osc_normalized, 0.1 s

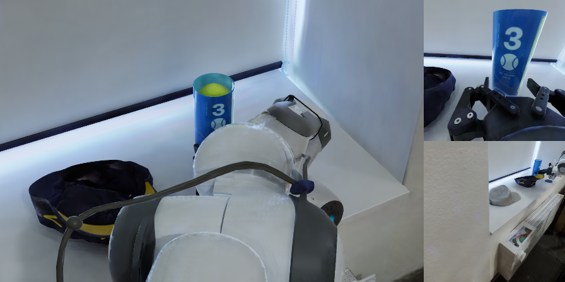R 830 -331 82, 95 18 -24, 18 -98 1, 88. Camera -123 -2 919, 73 -24 -64, -32 -95 0

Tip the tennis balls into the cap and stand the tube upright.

[0.009, 0.003, -0.005, 0.000, 0.000, 0.000, -1.00]
